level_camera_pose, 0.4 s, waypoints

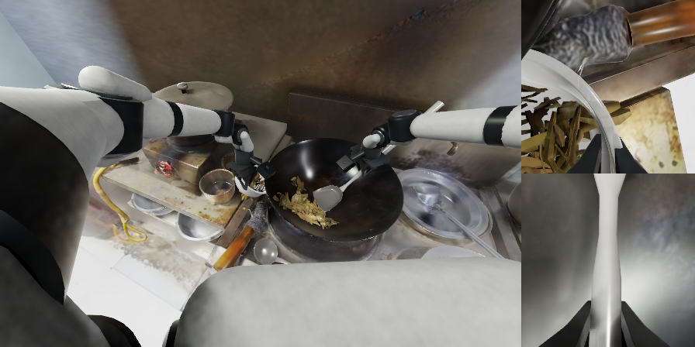R 344 503 472, 14 99 5, -36 0 93, 15. L -64 504 416, -3 95 -32, -64 -26 -72, 7. Base. Camera 678, -2 73 68, 100 3 0
R586626368514599505464500593015 L484626354497595468436474428007 B500500500

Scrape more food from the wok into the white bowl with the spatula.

R585626368514599505463500593000 L484626354498595468436474427000 B500500501
